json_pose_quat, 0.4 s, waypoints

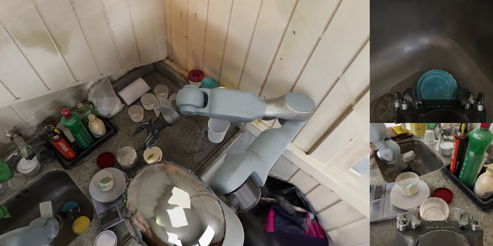R 406 -145 356, 37 65 -66, 87 -50 -1, 72. L 532 217 16, 41 -25 -88, -53 -85 0, 81. Camera -56 53 1200, 38 -40 -83, -72 -70 0
{"right": {"position": [0.406, -0.145, 0.356], "rotation": [0.207, -0.791, -0.455, -0.353], "gripper": 0.072}, "left": {"position": [0.532, 0.217, 0.016], "rotation": [0.066, 0.932, -0.265, 0.238], "gripper": 0.081}}

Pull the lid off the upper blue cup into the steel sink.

{"right": {"position": [0.396, -0.178, 0.357], "rotation": [0.188, -0.795, -0.478, -0.323], "gripper": 0.048}, "left": {"position": [0.533, 0.215, 0.014], "rotation": [0.066, 0.932, -0.266, 0.239], "gripper": 0.095}}
